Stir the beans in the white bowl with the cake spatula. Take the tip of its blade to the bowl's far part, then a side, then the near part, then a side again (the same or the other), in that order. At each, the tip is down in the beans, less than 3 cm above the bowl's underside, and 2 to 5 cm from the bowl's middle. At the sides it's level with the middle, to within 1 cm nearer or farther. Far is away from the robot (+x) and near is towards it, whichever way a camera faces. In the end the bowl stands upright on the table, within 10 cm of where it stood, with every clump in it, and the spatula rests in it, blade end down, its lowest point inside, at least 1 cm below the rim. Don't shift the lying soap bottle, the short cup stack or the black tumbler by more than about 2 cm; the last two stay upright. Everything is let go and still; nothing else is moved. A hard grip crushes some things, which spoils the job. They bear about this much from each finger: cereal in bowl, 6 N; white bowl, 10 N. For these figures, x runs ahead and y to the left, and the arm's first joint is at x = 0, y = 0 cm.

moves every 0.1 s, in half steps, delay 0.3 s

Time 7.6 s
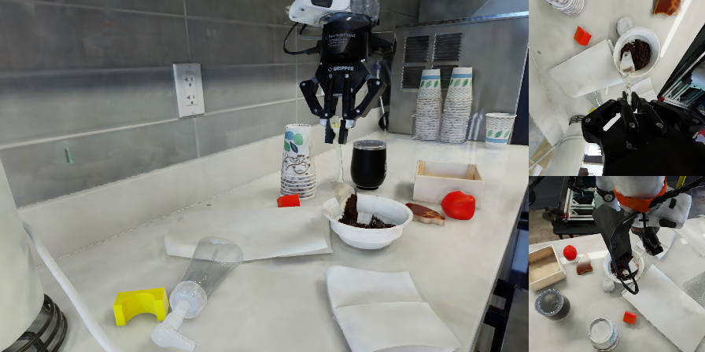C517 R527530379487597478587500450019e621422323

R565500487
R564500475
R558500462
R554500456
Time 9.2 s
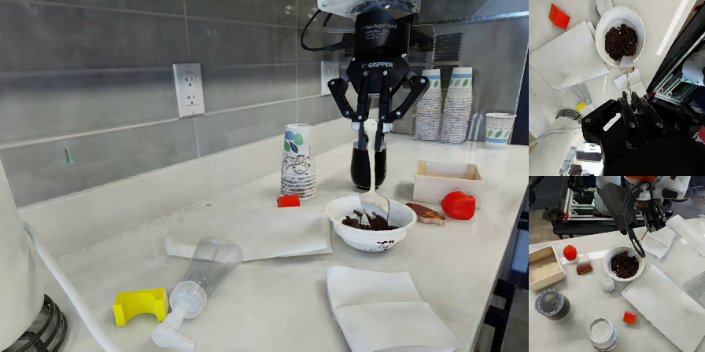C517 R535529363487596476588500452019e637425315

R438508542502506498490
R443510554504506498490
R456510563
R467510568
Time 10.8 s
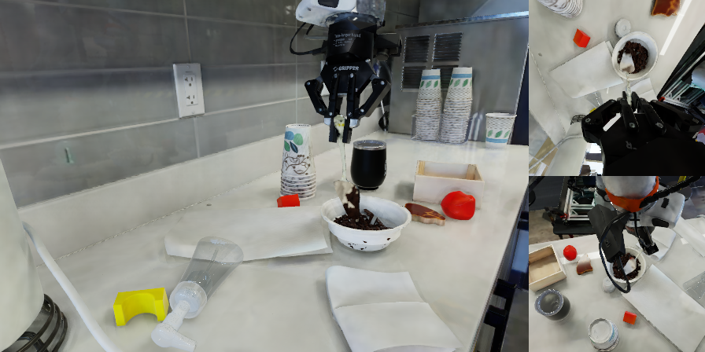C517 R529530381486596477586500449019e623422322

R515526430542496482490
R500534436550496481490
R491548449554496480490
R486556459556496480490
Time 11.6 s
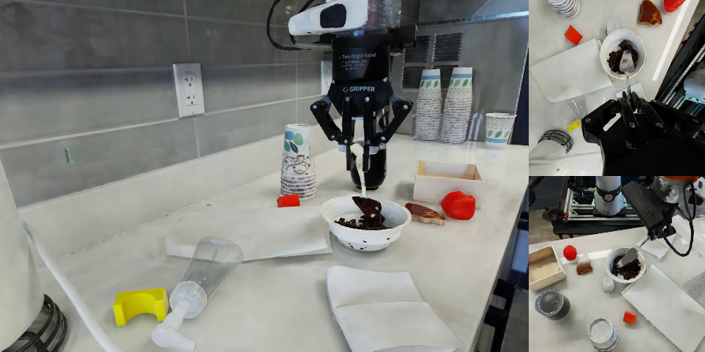C517 R532537363504600507590499457019e628423313

R481568496537498486490
R484550504525500491490
R482540506519500494490
R481532508518498496490
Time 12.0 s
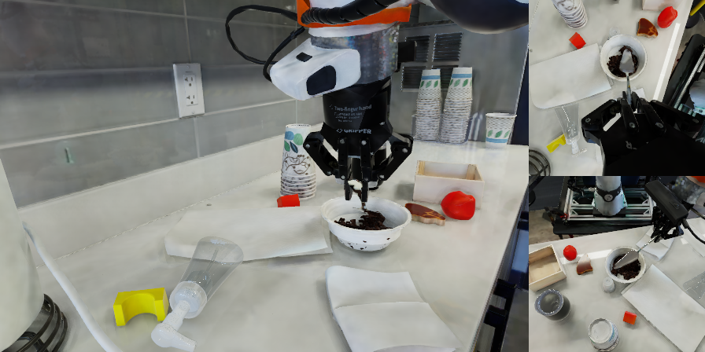C517 R531546359514594532592499460019e620422312

R481528508518498496490
R484528504518498496490
R486526501516500496490
R488524503516500496490
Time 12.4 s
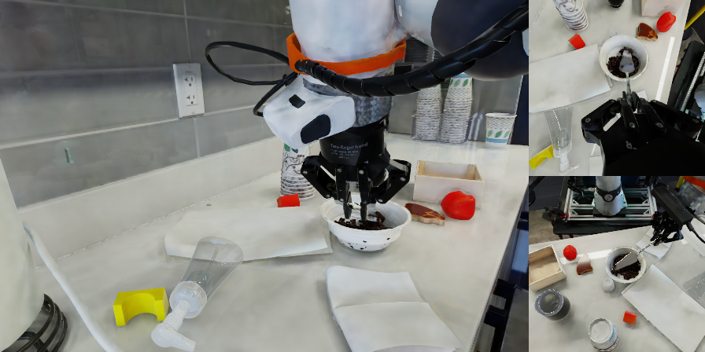C517 R530552358518590540592499461019e613422313

R488524505514500497490
R488522505514500497490
R488516505510500497490
R490510505508500499490
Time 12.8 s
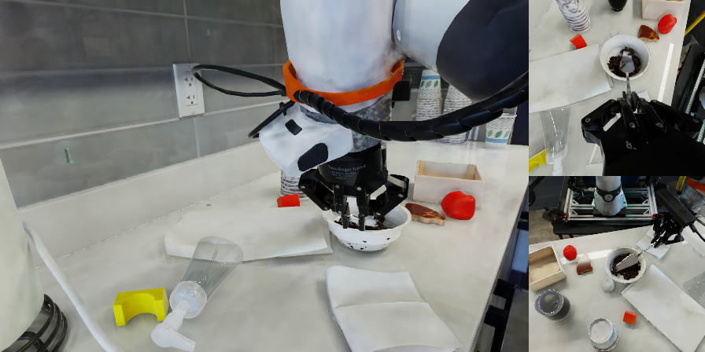C517 R530555358520587546592499462019e608423315

R488506505506500499490
R490504505
R490504505
R490504505
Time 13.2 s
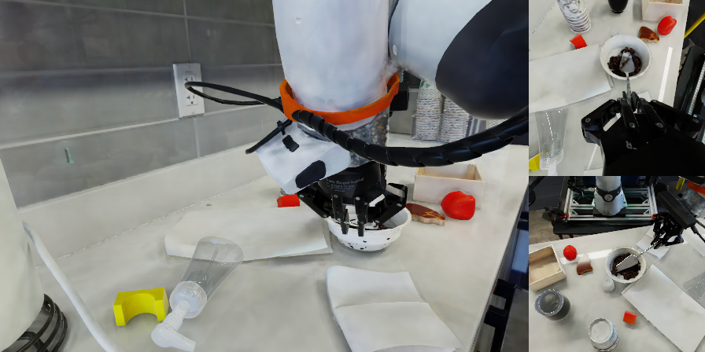C517 R530557358521585548593499462019e605423316

R492504505
R496504502
hold
hold
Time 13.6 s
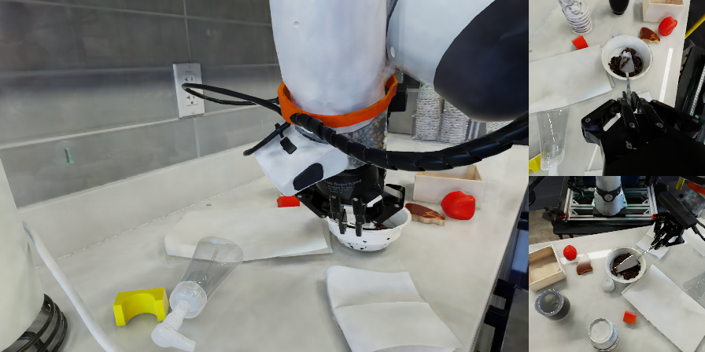C517 R529557358521584550593499462019e604423316

hold
hold
hold
R500498500500500500536
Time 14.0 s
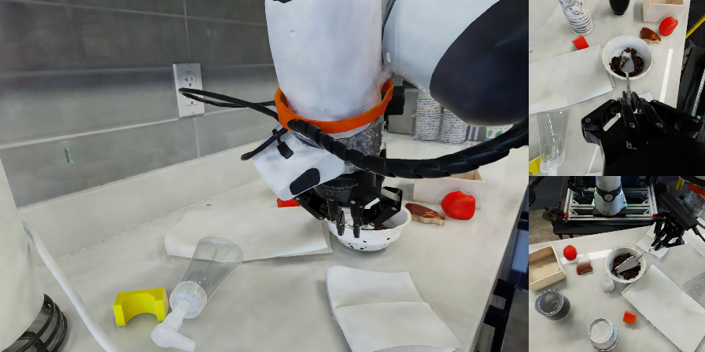C517 R528558358521584550592500462019e603423317

R500498500500500500536
R500496498500500500535
R500494496500500500526
R497478488500500500517
R494464479500500500508
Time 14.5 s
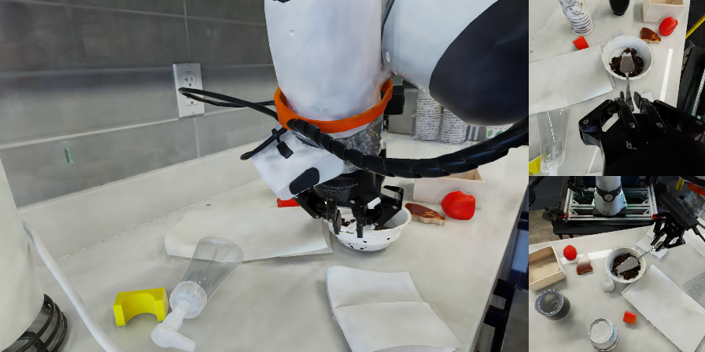C517 R528558358521584550592500462033e603423317

R491436467
R489410455
R491392453
R494384456
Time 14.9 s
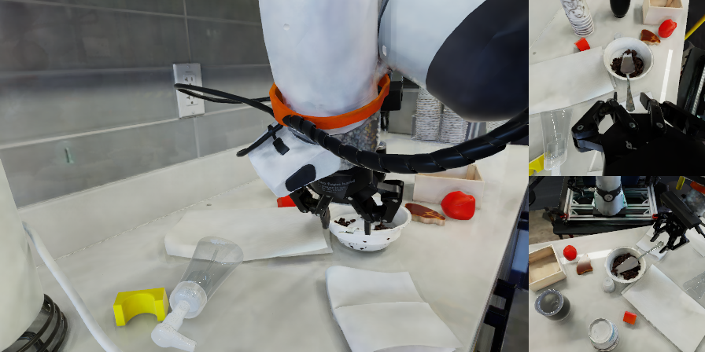C517 R527556358521583551592500462055e604423316

R501416468496496500500
R506450477494496501500
R510480483494496499500
R511496485492498499500
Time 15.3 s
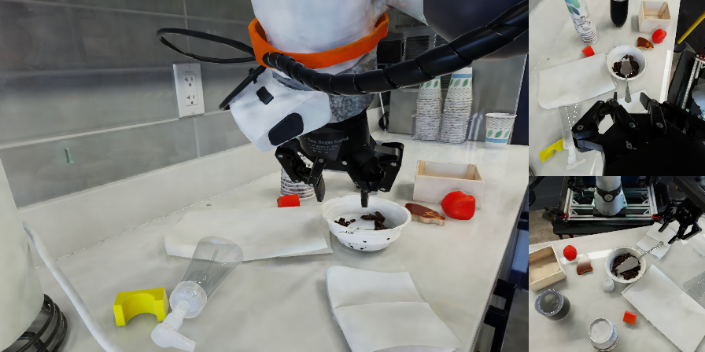C517 R524542353522583552592501461055e610423312

R511502485492498497500
R511502485492498497500
R509500489494498499500
R507498493
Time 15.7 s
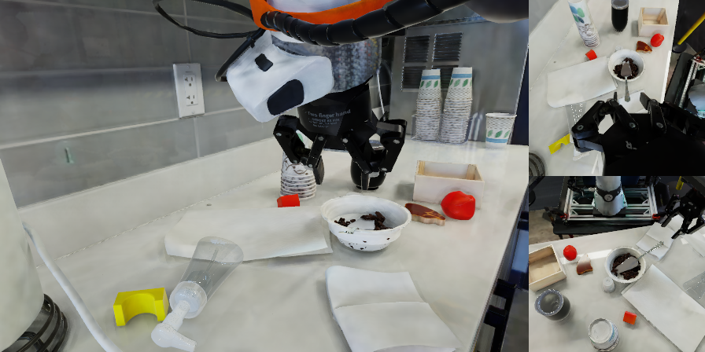C517 R524537352521583553592502461055e614423310

R506498497
R506498501
R504500502
hold
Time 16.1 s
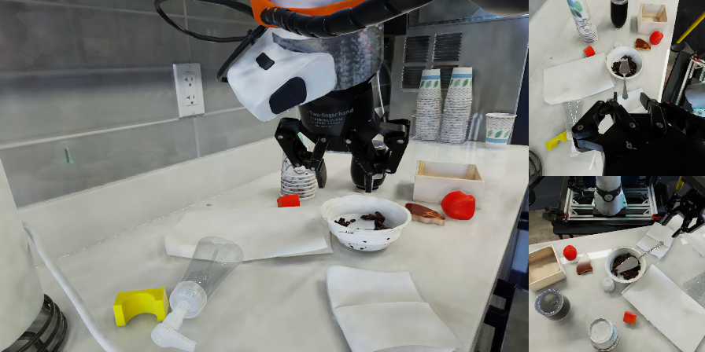C517 R525538351521584550592500462055e614423310

hold
hold
hold
hold
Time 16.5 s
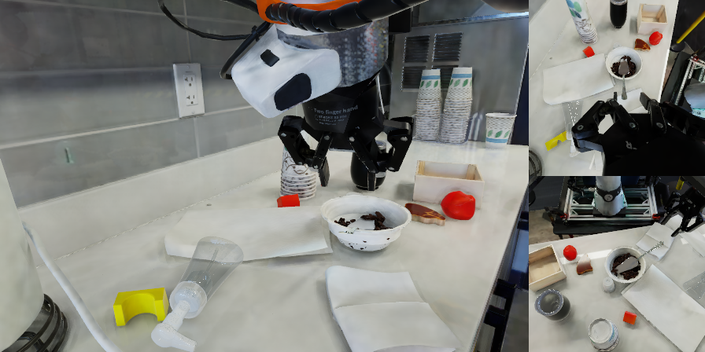C517 R525537351521584550592500462055e615423310

hold
hold
hold
hold
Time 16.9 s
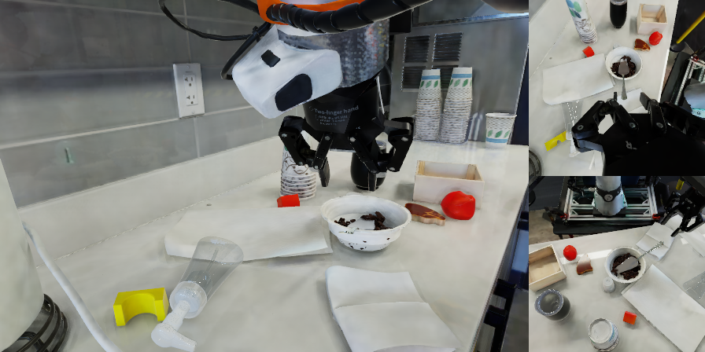C517 R526537351521584550592500462055e615423310

hold
hold
hold
hold
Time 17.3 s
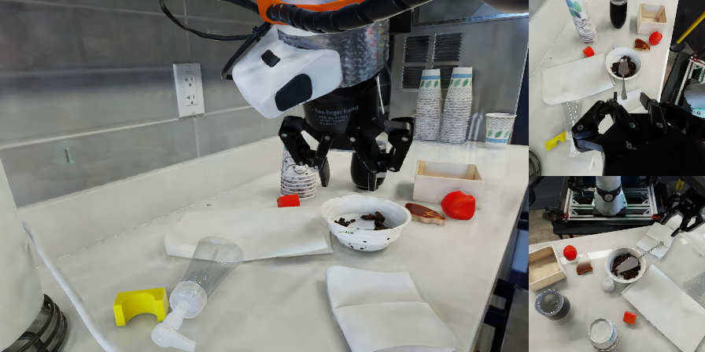C517 R526537351521584550592500462055e615423310

hold
hold
hold
hold
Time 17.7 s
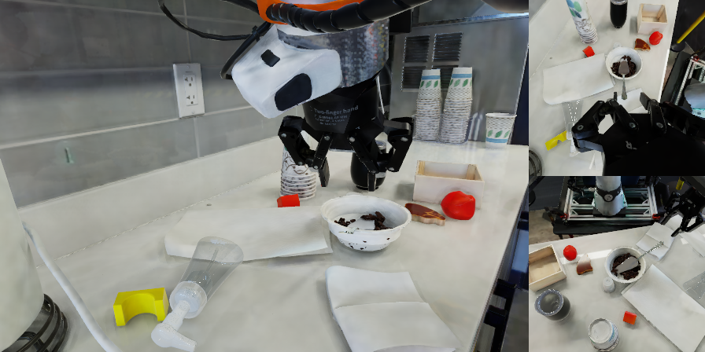C517 R525537351521584550592500462055e615423310

done
